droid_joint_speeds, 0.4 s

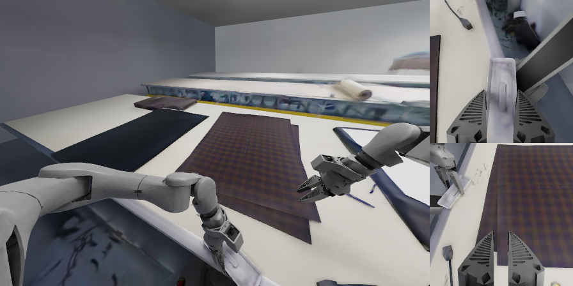R joints -112 -81 59 -120 23 -36 72, 356 -336 140, 12 36 -93, 95 -31 0, 39. L joints -10 49 97 -145 -2 50 -60, 181 -18 19, -26 -29 -92, -76 65 0, 84. Base. Camera 53 26 633, 82 2 -57, 1 -100 -2

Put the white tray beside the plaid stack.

[0.00, 0.00, 0.00, 0.00, 0.00, 0.00, 0.00, 0.68, -0.02, 0.00, -0.03, -0.03, -0.02, 0.02, -0.03, 0.42, 0.000, 0.000, 0.000]
